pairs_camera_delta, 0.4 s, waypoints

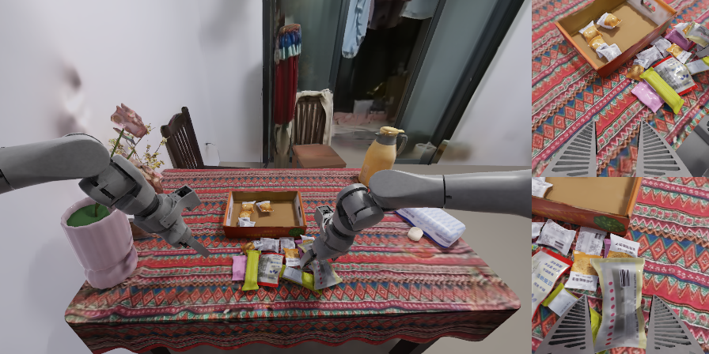R 173 282 715, -8 66 75, 97 -14 22, 103. L -206 211 654, 22 62 76, 76 37 -53, 70. Base. Camera 677, 0 -82 -57

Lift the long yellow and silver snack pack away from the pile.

R: position x=-1 y=-2 z=+0 rotation rx=+0.5 ry=+0.2 rz=+0.0 grip=-1 | L: position x=+1 y=-1 z=+1 rotation rx=+0.3 ry=+0.1 rz=-0.1 grip=+1 | base forward=+0 left=+0 turn_left=+0.0
